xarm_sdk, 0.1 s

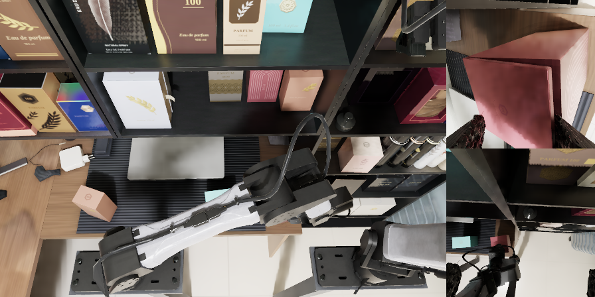R 276 -272 769, 47 0 -88, 0 -100 0, 94. L 233 -163 187, 50 6 -87, -87 -3 -50, 53. Camera -88 49 1132, 47 -1 -89, -2 -100 0
right.set_servo_cartesian([275.9, -271.9, 768.8, -179.9, -28.3, -0.1])
right.set_gripper_position(850)
left.set_servo_cartesian([233.3, -163.4, 187.3, -150.0, 1.8, -86.8])
left.set_gripper_position(477)

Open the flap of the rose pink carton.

right.set_servo_cartesian([275.9, -271.9, 768.9, -179.8, -28.3, -0.2])
left.set_servo_cartesian([251.4, -162.5, 221.2, -148.7, 1.1, -86.4])
left.set_gripper_position(476)
